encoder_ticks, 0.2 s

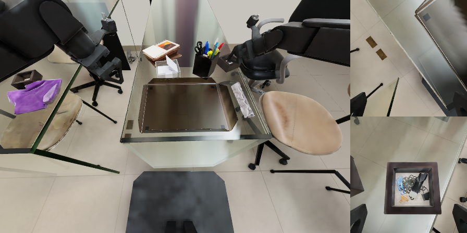R joints -83 46 99 -76 -90 -2 35, 723 -261 76, 57 31 -77, 46 -89 -1, 97. L joints 69 -56 -65 114 78 20 -88, 527 233 143, 20 -14 -97, -58 -82 0, 99. Torso joints 140. Base. Camera 222 24 396, 50 0 -86, 0 -100 0
1103,2577,3179,1188,1023,2028,2443,97,2833,1414,1304,3349,2938,2272,1051,99,140,0,0,2048

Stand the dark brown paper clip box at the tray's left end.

1107,2570,3179,1199,1024,2031,2441,98,2833,1414,1304,3349,2938,2272,1051,99,140,0,0,2048
